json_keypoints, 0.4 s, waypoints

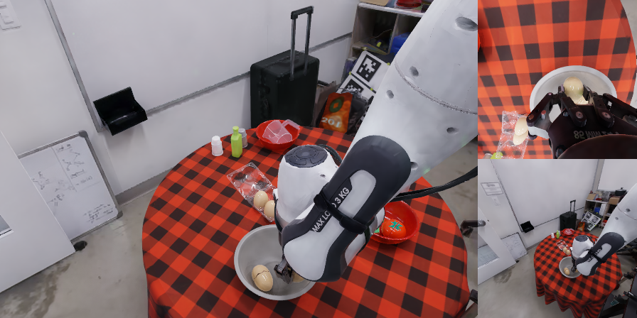R 522 131 61, 0 0 -100, -21 98 0, 46. Camera 288 468 721, 60 -50 -63, -67 -74 -4
{"arm": {"points": [522.1, 131.4, 181.1, 529.0, 99.4, 61.1, 515.3, 163.6, 61.2]}}

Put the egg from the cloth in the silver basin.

{"arm": {"points": [529.8, 134.2, 159.1, 533.0, 121.9, 39.1, 527.9, 147.6, 39.2]}}
